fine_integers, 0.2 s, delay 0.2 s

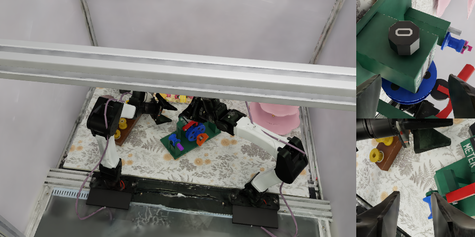R 237 11 258, 64 62 -44, 33 -75 -57, 31. L 340 95 115, 43 -79 -44, 31 -33 89, 64. Camera -585 -59 1262, 62 8 -78, 13 -99 0
23733,1077,25801,-21971,-848,-10138,3125,33989,9454,11529,19419,6176,2406,6384

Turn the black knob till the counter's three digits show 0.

23756,1053,25794,-21971,-851,-10140,3244,34276,9389,12741,19265,5925,2540,6422
